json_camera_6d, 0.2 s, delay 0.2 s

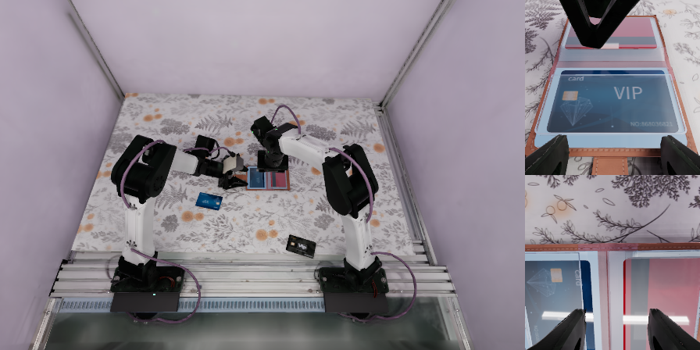R 28 -21 937, -7 33 94, 100 4 6, 40. L -65 5 954, 87 23 43, 2 86 -51, 58. Camera 850, 4 -49 -87
{"right": {"position": [0.028, -0.021, 0.937], "rotation": [0.015, -0.942, 0.336, 0.997, 0.038, 0.063], "gripper": 0.040}, "left": {"position": [-0.065, 0.005, 0.954], "rotation": [0.490, -0.450, -0.747, 0.022, 0.863, -0.505], "gripper": 0.058}}

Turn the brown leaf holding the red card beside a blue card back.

{"right": {"position": [0.058, -0.007, 0.940], "rotation": [-0.025, -0.862, 0.506, 0.982, 0.074, 0.173], "gripper": 0.042}, "left": {"position": [-0.020, -0.010, 0.939], "rotation": [0.509, -0.442, -0.739, 0.032, 0.868, -0.496], "gripper": 0.058}}
